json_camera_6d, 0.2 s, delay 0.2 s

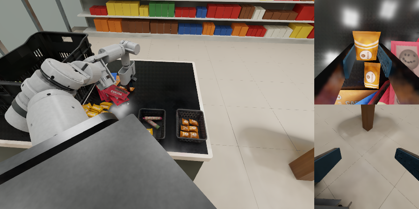R 658 585 513, 56 13 82, 64 55 -53, 94. L -193 -113 1070, -1 69 72, -30 69 -66, 34. Base. Head 52 46. Camera 711, 0 -69 -72
{"right": {"position": [0.658, 0.585, 0.513], "rotation": [0.522, -0.824, -0.220, 0.645, 0.550, -0.531], "gripper": 0.094}, "left": {"position": [-0.193, -0.113, 1.070], "rotation": [0.953, 0.223, -0.204, -0.302, 0.685, -0.663], "gripper": 0.034}, "base": [0.000, 0.000, 0.000], "head": [0.906, 0.801]}

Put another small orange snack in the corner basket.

{"right": {"position": [0.658, 0.585, 0.513], "rotation": [0.521, -0.825, -0.220, 0.645, 0.549, -0.531], "gripper": 0.094}, "left": {"position": [-0.189, -0.117, 1.063], "rotation": [0.951, 0.229, -0.205, -0.307, 0.681, -0.665], "gripper": 0.000}, "base": [0.000, 0.000, 0.000], "head": [0.906, 0.802]}
